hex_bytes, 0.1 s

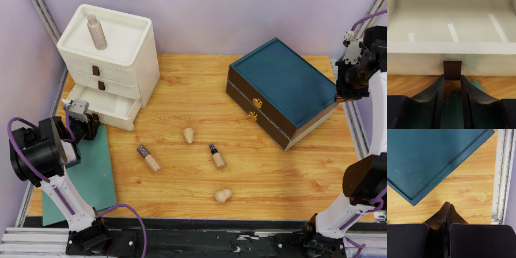R 408 693 511, 4 88 48, 100 0 -8, 0. L -360 924 578, 29 31 90, 95 -1 -31, 20. Camera 960, 0 86 51, 100 0 0

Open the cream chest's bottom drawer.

800800800800800800FFF800800800800800800D7E
